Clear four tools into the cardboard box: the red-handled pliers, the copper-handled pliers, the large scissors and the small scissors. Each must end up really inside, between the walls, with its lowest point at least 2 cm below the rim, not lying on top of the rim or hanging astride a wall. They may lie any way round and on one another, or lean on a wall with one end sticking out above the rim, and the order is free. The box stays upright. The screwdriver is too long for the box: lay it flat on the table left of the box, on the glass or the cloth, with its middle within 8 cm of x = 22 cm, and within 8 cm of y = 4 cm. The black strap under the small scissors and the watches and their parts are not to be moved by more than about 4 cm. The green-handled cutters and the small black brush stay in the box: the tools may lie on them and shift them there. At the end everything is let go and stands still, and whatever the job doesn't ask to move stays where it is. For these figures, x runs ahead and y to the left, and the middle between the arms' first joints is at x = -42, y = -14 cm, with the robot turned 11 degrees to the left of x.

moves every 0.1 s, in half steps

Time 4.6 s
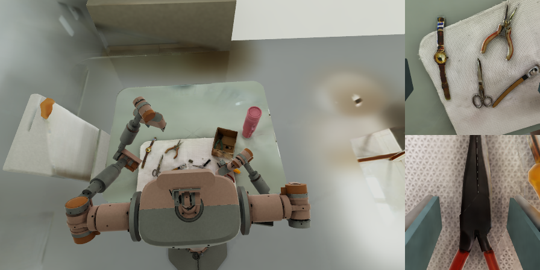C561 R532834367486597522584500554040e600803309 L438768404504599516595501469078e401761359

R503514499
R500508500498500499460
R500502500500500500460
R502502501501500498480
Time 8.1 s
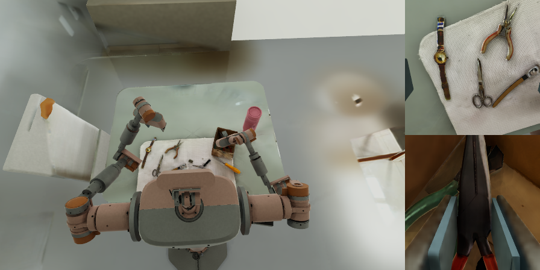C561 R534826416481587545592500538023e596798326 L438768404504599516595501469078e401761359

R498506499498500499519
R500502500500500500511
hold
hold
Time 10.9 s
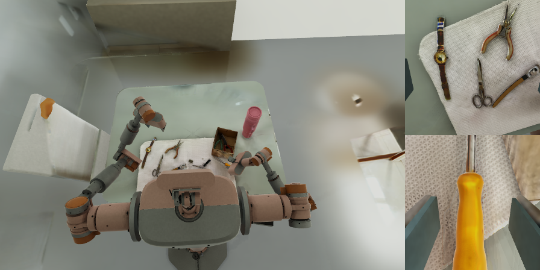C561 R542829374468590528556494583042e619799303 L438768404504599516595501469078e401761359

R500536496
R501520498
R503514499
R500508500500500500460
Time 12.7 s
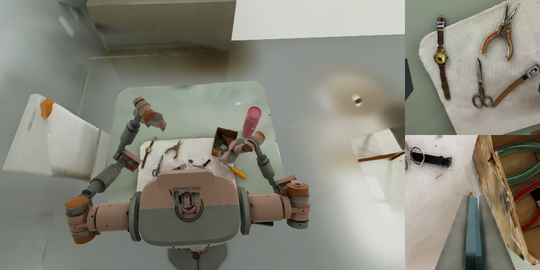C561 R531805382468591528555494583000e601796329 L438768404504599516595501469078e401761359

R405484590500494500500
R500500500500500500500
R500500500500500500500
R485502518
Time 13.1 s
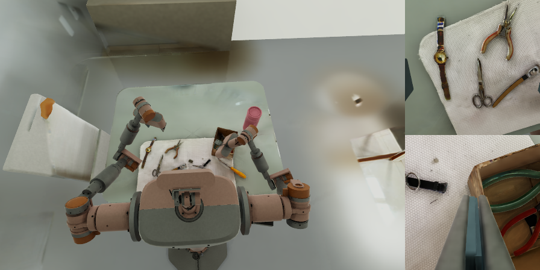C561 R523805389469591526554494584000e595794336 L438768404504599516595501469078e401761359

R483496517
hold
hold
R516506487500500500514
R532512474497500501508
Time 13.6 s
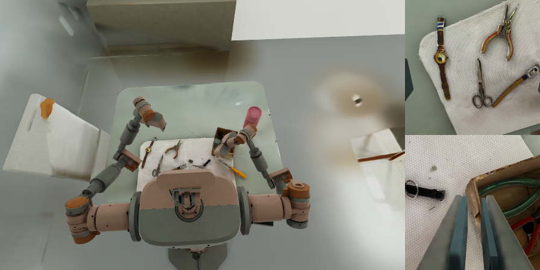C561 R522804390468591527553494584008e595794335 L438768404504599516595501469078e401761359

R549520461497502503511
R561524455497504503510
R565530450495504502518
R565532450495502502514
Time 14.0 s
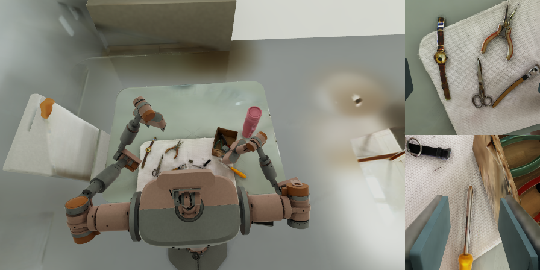C561 R534809380467591525554497584031e606797324 L438768404504599516595501469078e401761359

R561538453495502502515
R563546454495504502512
R543542467
R524536482
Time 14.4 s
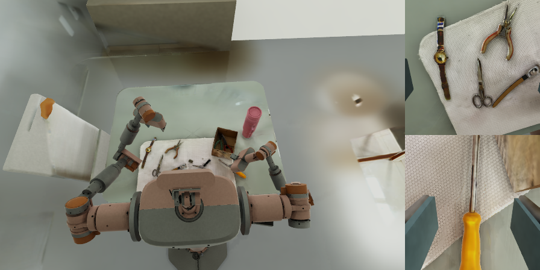C561 R544818373466591523556500583044e616799310 L438768404504599516595501469078e401761359

R509520493
R505508498
hold
hold
R517514489500502500500
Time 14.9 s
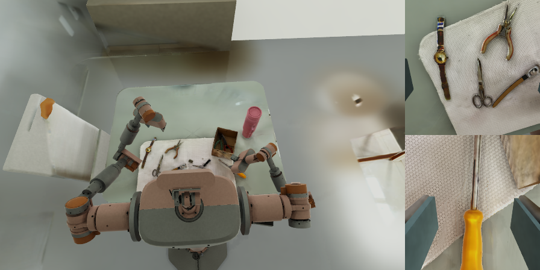C561 R545819372466591523556500583044e618799308 L438768404504599516595501469078e401761359

R533526476500506500500
R534550473498506499500
R527566480500504500500
R516558487
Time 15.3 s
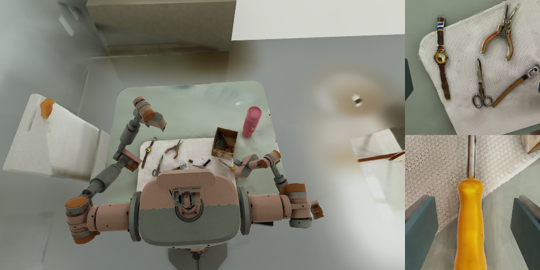C561 R551829368466591524559500581044e624798295 L438768404504599516595501469078e401761359

R507542492
R501524496
R500514500
R500508500500500500460
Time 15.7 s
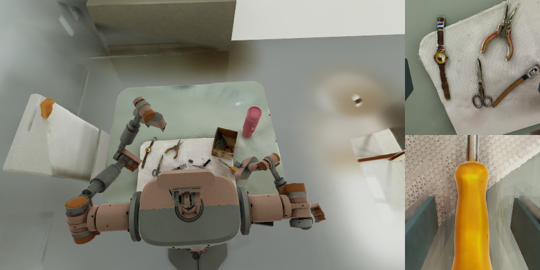C561 R551834368466591524559500581035e625798291 L438768404504599516595501469078e401761359

R500504500500500500460
R500502500500500500475
R502500501500500500481
R500500500500500500481
R500500500500500500481
R500476500
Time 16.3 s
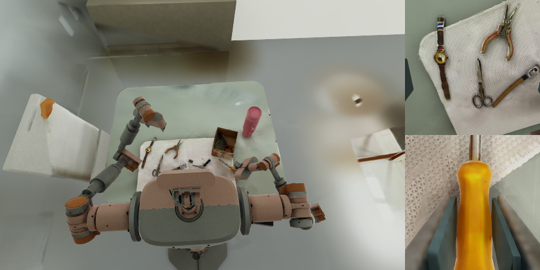C561 R551834367466591524559500581019e625798292 L438768404504599516595501469078e401761359

R500452500
R496440499
R496438494
R469428497
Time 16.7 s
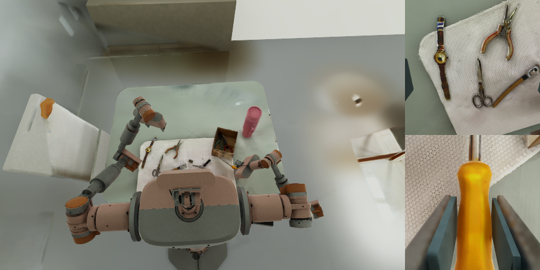C561 R551822366467591523559501581019e622798299 L438768404504599516595501469078e401761359

R445418504
R419424537
R406438564502500501490
R400454581
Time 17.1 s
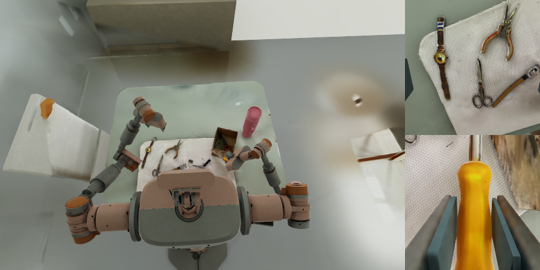C561 R535809375467591524560500580019e605799320 L438768404504599516595501469078e401761359

R400464586
R402476591
R404482591
R410492594500502500490
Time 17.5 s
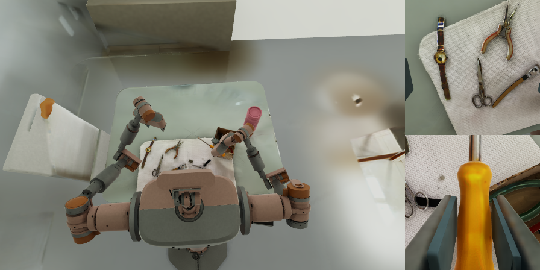C561 R516805393467591524560500580019e588793338 L438768404504599516595501469078e401761359

R412496594
R409502595
R412508594
R416520594
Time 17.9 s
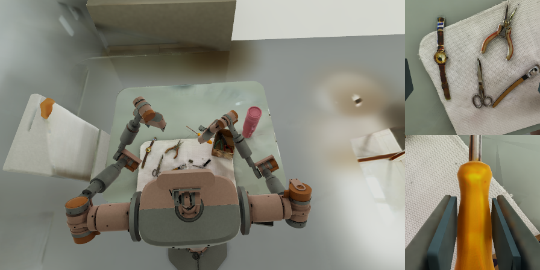C561 R500806411467591525561500580019e575785348 L438768404504599516595501469078e401761359

R415524596500502500490
R419538591
R423552588
R440576571e452450529
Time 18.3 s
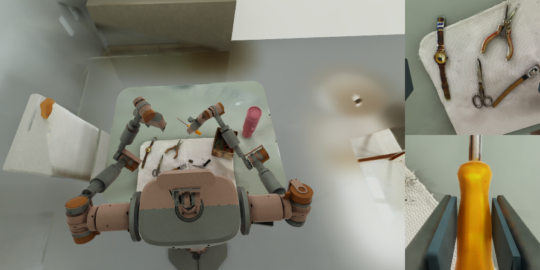C561 R482816433467591526561500579019e561774357 L438768404504599516595501469078e401761359

R450590558e456458519
R475582531
R493570506
R498550499
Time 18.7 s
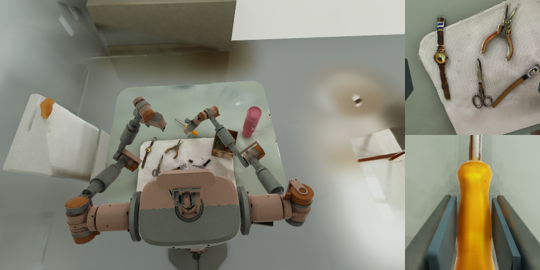C561 R477830439468591526561499579019e556770358 L438768404504599516595501469078e401761359

R498532499
R498516499497502501527
R496502499499500502527
R499502497500500500516
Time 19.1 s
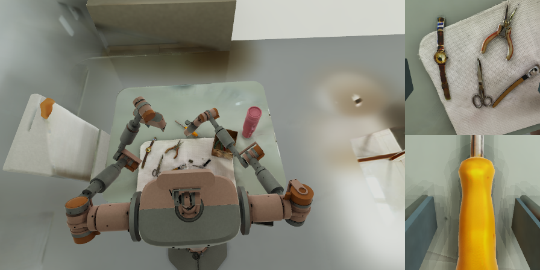C561 R477835439467591525562500579046e556770357 L438768404504599516595501469078e401761359

hold
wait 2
R500476500
R500452500
R507446477500494496500
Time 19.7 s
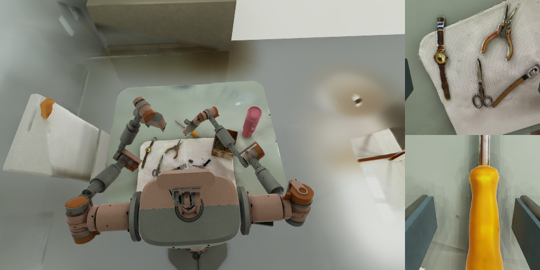C561 R477829437467591525561500579046e556770358 L438768404504599516595501469078e401761359

R514452454497490492500
R525460415493480484495
R534468386490472477495
R537474377489468472493
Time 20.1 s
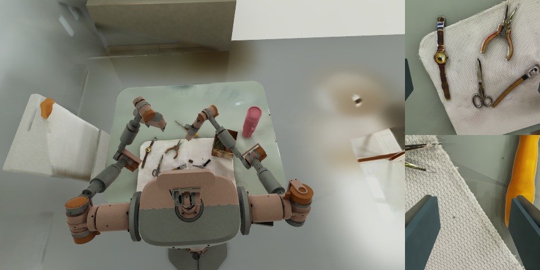C561 R481821422475595517550498586042e559773357 L438768404504599516595501469078e401761359

R537478373489466472494
R538484369488464472494
R538490371488466472495e507510494
R536498375490472477500e511518489
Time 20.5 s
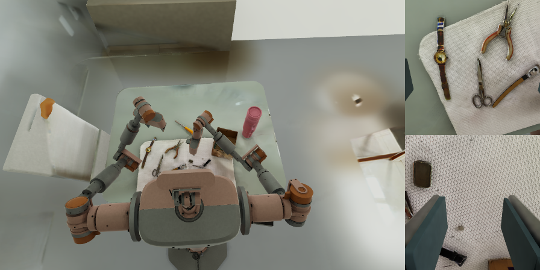C561 R490818392494600502524499597032e561776354 L438768404504599516595501469078e401761359

R534504380492476482500
R523514419497488490500
R513522449
R509514478
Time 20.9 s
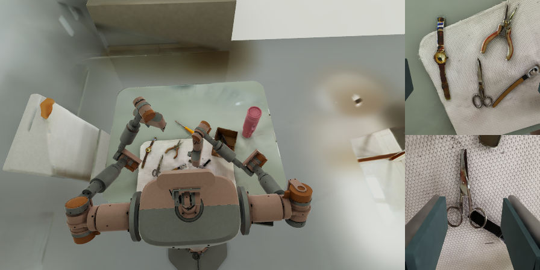C561 R494820376500600499516500599032e563781350 L438768404504599516595501469078e401761359

R503506493
hold
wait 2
R501520498
R500540494
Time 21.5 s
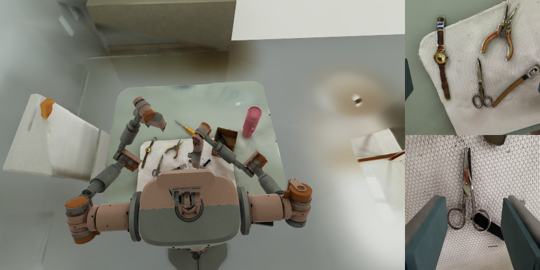C561 R494822376500600500516500599032e563782349 L438768404504599516595501469078e401761359

R501556492
R500564494
R501550496e518506498
R501534496e517500507
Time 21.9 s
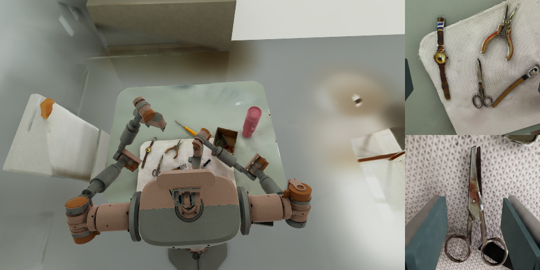C561 R495834374501600499517500599032e566785346 L438768404504599516595501469078e401761359

R502520501
R502512501
R500506500500500500468
R500504500500500500468
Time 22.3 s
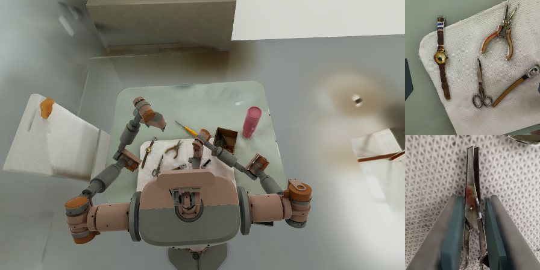C561 R494836374500600499516500599011e567785347 L438768404504599516595501469078e401761359

R500502500500500500487
R500500500500500500490e505494508
R502500501500500500490e505494510
R502502501500498500490
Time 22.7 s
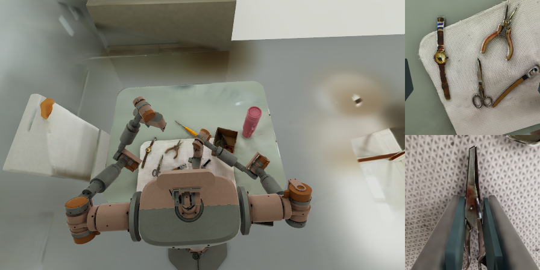C561 R495836374500600500516500599010e568785348 L438768404504599516595501469078e401761359

hold
hold
hold
R500476500 L498516493
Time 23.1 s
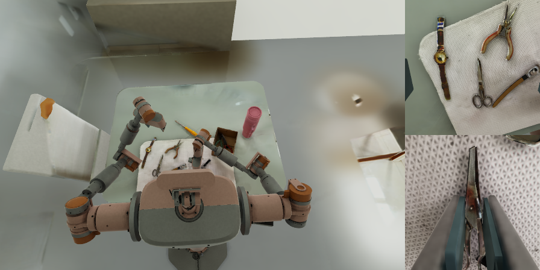C561 R495835374501600499516500599010e568784348 L438768404505598517595501469078e400762359

R500454500500502500490 L499532487498500499500
R511422515503520503490 L499558476493498502490e464530482
R523400528504536506490 L497572469493496502490e455536478
R542404551507548509490 L493588463490496503485
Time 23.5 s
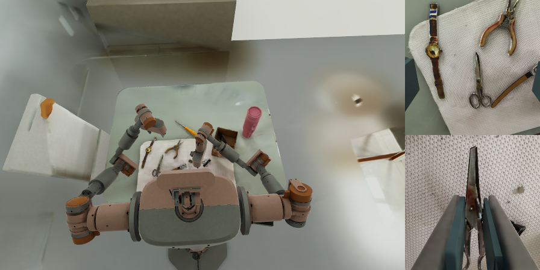C561 R498820378498600502535499594010e569781351 L438780399504599513596500471067e394768355

R559420568509556510490 L494594459488494504487
R571434577509558510490e547488523 L495600457488494504483
R572446580508558512490e546490520 L494598459488494504486e467544459
R578456586509560510491 L494600459488494504485e462540459
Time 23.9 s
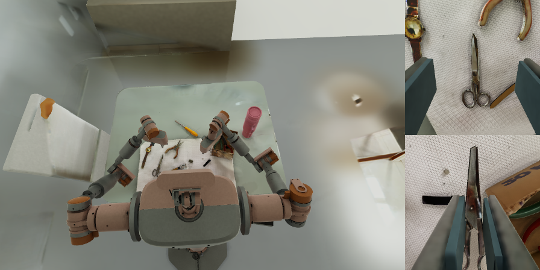C561 R512807394494599510571498570010e577779355 L437800391501600505597500476045e390778346

R582462588509560510491 L494598461490494503488
R579470584507552509490 L495588468493496502491
R575476578505544508491 L497576475495498502494
R557484559504530506491 L498556484
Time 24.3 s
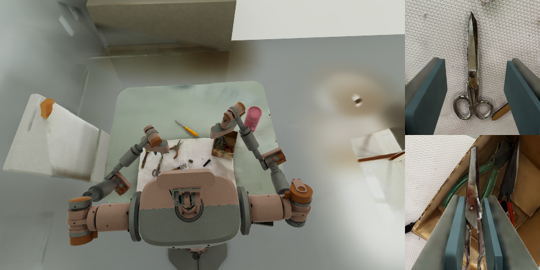C561 R528802410493598517592499540010e584778357 L437816385500600501598500479035e386785338

R537488538503516503491 L497538490
R517494517502508501491e498500499 L498518495
R504498506e493502497 L499504497e490496503
Le492494505
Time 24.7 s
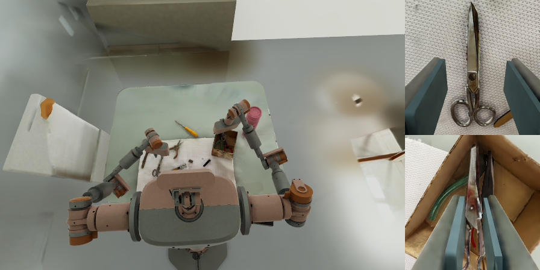C561 R532800415493598520594499534010e585777358 L436820384499600500598501479035e384786336

hold
hold
hold
R497524492500494500491 L500522500
R494548483498490499491 L500542500
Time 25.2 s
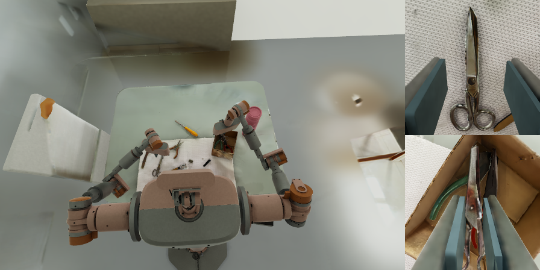C561 R531803413493598519593500537010e585779356 L437822385500600501598500479035e383786336

R495580485498494499491 L499558497
R498600495 L499566497
R501598496 L497552497
R503580497 L497532497
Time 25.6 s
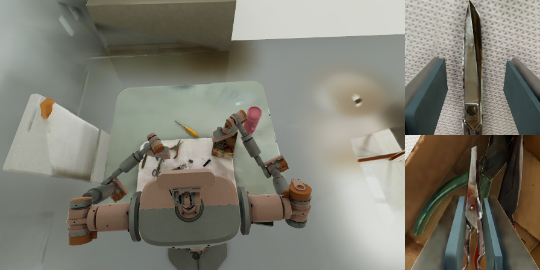C561 R530821412492598519592500539010e588786349 L436833384500600500598500479035e381789332

R503556497 L499520497
R503538497 L500514500
R500520500500500500519 L500506500498500499466
R500506500500500500519 L500502500498500499466
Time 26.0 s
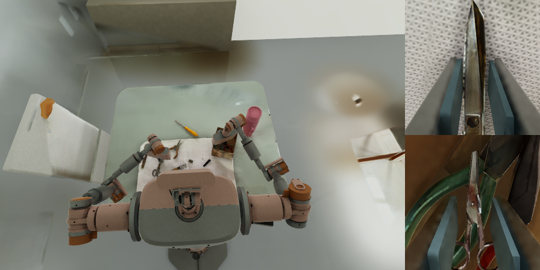C561 R530827412492598518592500539019e589788346 L436835384500600500598500479015e381789331

R500500500500498500509 L500502500500500500486
L500502500500500500491
L500500500500500500491
L501500498500500500491
R500478500 L500480500
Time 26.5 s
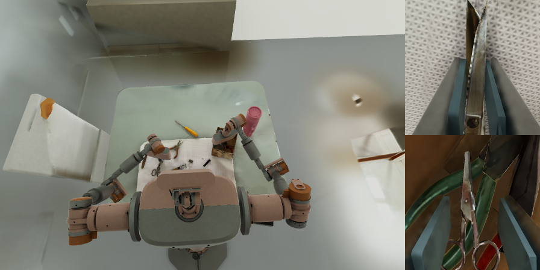C561 R530827412492598518592500539028e589788346 L436835384500600500598500479010e381789331

R500456500 L500458500
R500424500 L521446506500482500491
R499402502502500501500 L543442517500464500491
R469410486513490510500 L560448523500452500491
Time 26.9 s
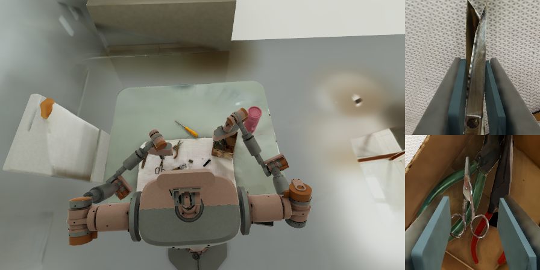C561 R531815412493598518592499539028e588784351 L440826385500600499600500492010e387788335

R439422470522478515500 L569454527501442498491
R415448449529470520500 L573460526501440498491
R401464440534466524500 L570464523500442500491e562468533
R396482431534466524505 L572464524500442500491e554460538
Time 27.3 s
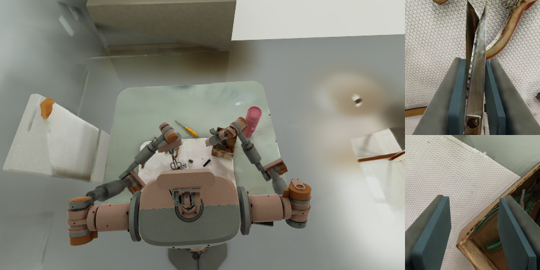C561 R512801402471589536581502559030e587789344 L456817391500600499590501543010e406782341

R394490431534466524505 L573462528502442501491
R403498436525472518500 L578464531500448500491
R410502439518480514500e481530445 L583464530500454500491e528428560
R434502455510490508500e471520463 L565470525500476500491e502430561
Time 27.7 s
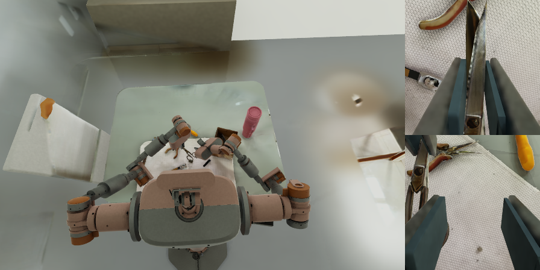C561 R494800391454577544569500572033e586795334 L470811396500600499569501573010e415773348

R455502467 L540478520
R479500488 L518490509
R493500497 L506496502
hold
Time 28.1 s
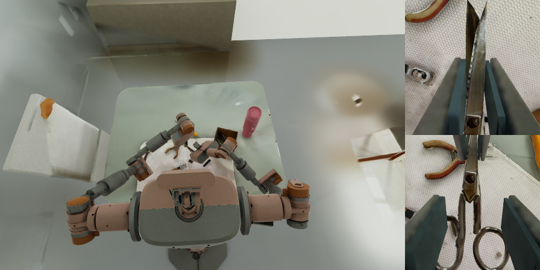C561 R488801387452576544568500573033e582797332 L475809398500600499568501573010e416767353

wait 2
R489516506
R478534513
R476540517
R476538517
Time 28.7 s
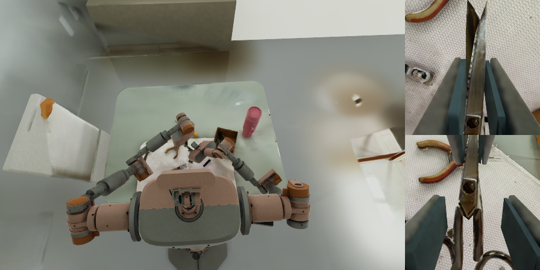C561 R484807390452576544568500573033e582797331 L475809398500600499568501573010e416767353

R482528512
R489518506
R496508505500500500467e507496509
R499504502500500500467e510496513
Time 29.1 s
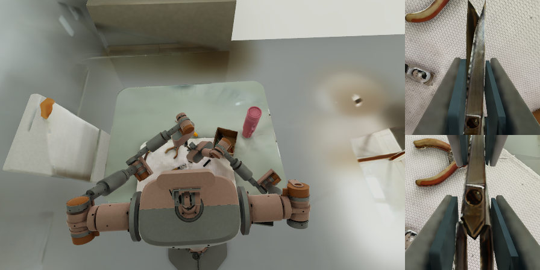C561 R482810391452576544568501573018e581797331 L475809398500600499568501573011e416767353

R500502500501498498482
R500500500500500500482
R500500500500500500482
hold
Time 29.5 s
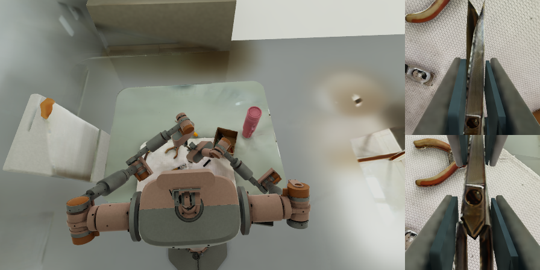C561 R482810391452576544568501573018e582797332 L475809398499600499568501573011e416766353

L500500500500500500525
L500500500500500500525
R511498498500500500484 L486484514500500500512e473476524
R522494494500500500484 L472470528e460462536
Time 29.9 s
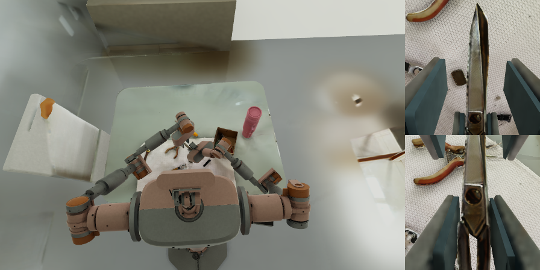C561 R483810391452576544568500573016e584797332 L474807399500600499569501573035e413764355

R539490494500500500484 L465476534502508501500
R552488494 L473490530502514501500
R564486506498504499490 L480502524500532500500
R571486517498508499490 L486508518500550500500e469474520
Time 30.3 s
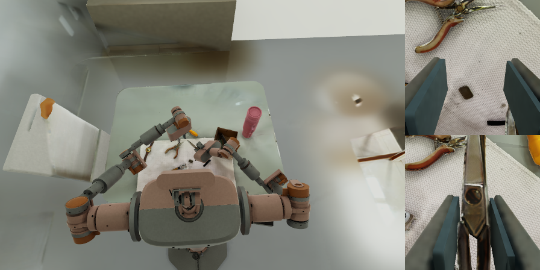C561 R494807391453577544569500572016e590797331 L469805405500600499582500558035e408759360

R572486530495514496490 L486512518502558501505e471474519
R573488539493520495490 L482514523501564503505
R572486541491524495490 L484518524499562502500
R574484542492526493490 L485520522500562500500
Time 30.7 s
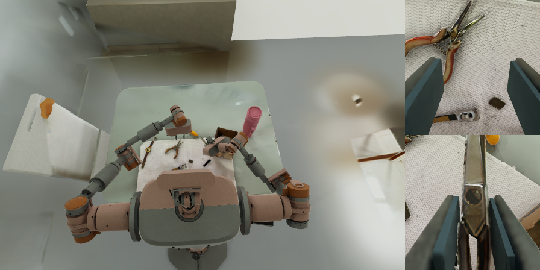C561 R509805398463581546579501562016e594795334 L467808409500600500599500513039e403755363

R571484538492526493490 L486520518500562500505
R573484537491526495490 L486520518500560500505e498504499
R573484533491522495490 L490520515500548500500e505512493
R570484529491520495490 L492518510500536500500
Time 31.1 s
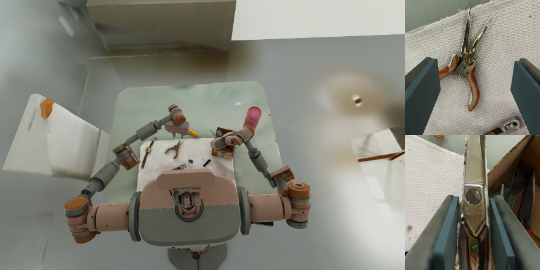C561 R524802405475585546588501547016e596792338 L464811413500600500596500472044e402754363

R557486524495516496490 L495530507500540500500
R548488521497512497490 L495542507500544500500
R534492513498506499490 L494536504499532502500e507520488
R522494509498504499490 L496528500499522502500e512524485
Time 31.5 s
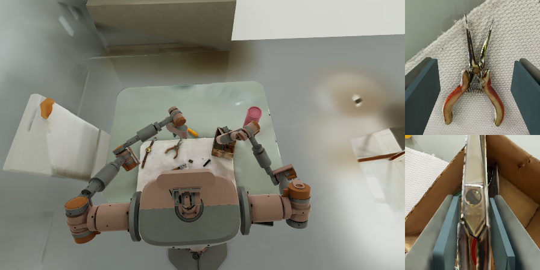C561 R532800408480587546591500540016e598790341 L463818415500600500585501448044e401756362

R510498502 L501514498500510500500
L501506498
hold
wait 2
R503524503500502500490 L502522501
